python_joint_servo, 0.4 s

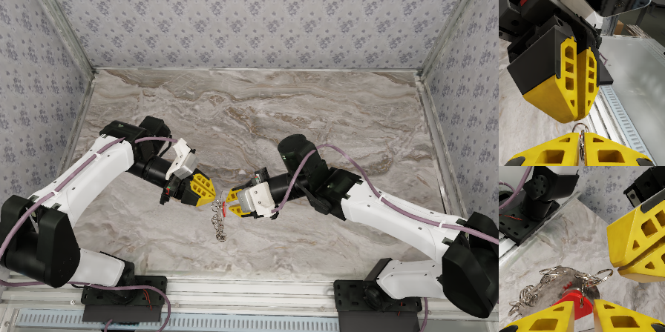R joints 48 73 47 -5 -47 -59, 144 39 224, -15 92 -37, 78 34 53, 11. L joints -20 81 60 -76 75 84, 152 81 243, -33 -91 -26, -94 28 20, 1. Camera -163 -17 925, 50 3 -87, 3 -100 -1
right.servo_j([0.833, 1.283, 0.817, -0.095, -0.816, -1.027])
right.gripper.move(0.011)
left.servo_j([-0.340, 1.407, 1.053, -1.318, 1.308, 1.469])
left.gripper.move(0.001)

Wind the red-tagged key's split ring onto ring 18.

right.servo_j([0.840, 1.303, 0.832, -0.102, -0.814, -1.035])
right.gripper.move(0.012)
left.gripper.move(0.000)
